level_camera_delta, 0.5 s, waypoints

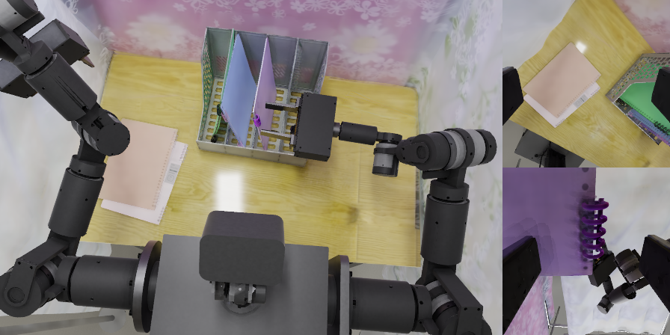R 48 972 427, -99 0 17, -17 1 -99, 65. L -379 809 458, 5 95 30, 81 -22 55, 86. Camera 1239, 1 95 30, 100 -1 0

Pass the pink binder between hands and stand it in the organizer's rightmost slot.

R554460544507522462501
